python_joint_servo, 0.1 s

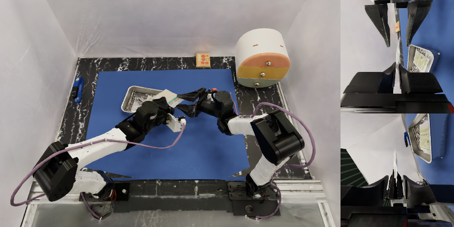R joints 25 97 38 50 -32 108, 337 -13 172, 53 84 -14, -38 8 -92, 46. L joints -45 75 42 11 -9 78, 328 54 189, 76 -54 -37, -37 11 -92, 6. Camera -174 15 944, 50 2 -86, 0 -100 -2
right.servo_j([0.442, 1.699, 0.661, 0.877, -0.557, 1.876])
right.gripper.move(0.046)
left.servo_j([-0.793, 1.316, 0.734, 0.194, -0.157, 1.367])
left.gripper.move(0.006)

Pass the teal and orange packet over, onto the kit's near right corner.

right.servo_j([0.452, 1.735, 0.681, 0.894, -0.537, 1.879])
right.gripper.move(0.001)
left.gripper.move(0.000)
